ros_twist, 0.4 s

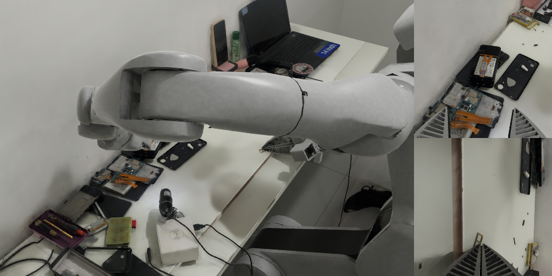R 367 -217 11, 83 0 -56, 56 0 83, 0. L 584 152 178, 34 -54 -77, -85 -52 -1, 79. Camera -79 780 926, 43 -64 -63, -83 -55 -1

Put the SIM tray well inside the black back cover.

right_twist: {linear: {x: -0.025, y: -0.002, z: 0.002}, angular: {x: 0.00, y: 0.00, z: 0.00}}
right_gripper: {position: 0.000}
left_twist: {linear: {x: 0.000, y: 0.000, z: 0.000}, angular: {x: 0.00, y: 0.00, z: 0.00}}
left_gripper: {position: 0.080}
